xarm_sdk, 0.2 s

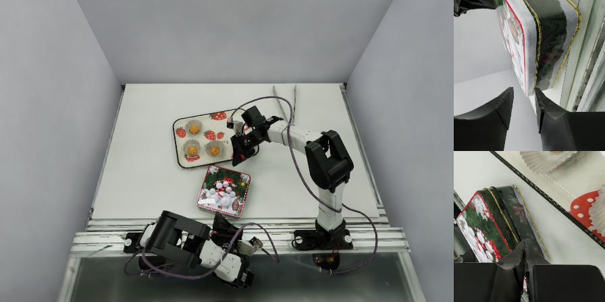R 289 9 71, -8 65 -75, 55 -60 -58, 0. L 69 71 71, 94 -12 -31, -30 7 -95, 24. Camera -169 45 952, 50 -1 -86, -1 -100 0
right.set_servo_cartesian([288.8, 8.5, 70.6, -142.2, -18.1, 29.0])
right.set_gripper_position(0)
left.set_servo_cartesian([69.1, 70.6, 70.9, -108.1, 1.8, -97.6])
left.set_gripper_position(247)

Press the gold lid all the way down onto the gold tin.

right.set_servo_cartesian([288.6, 16.4, 67.6, -141.8, -18.9, 29.6])
left.set_servo_cartesian([69.0, 70.5, 70.9, -108.1, 1.8, -97.6])
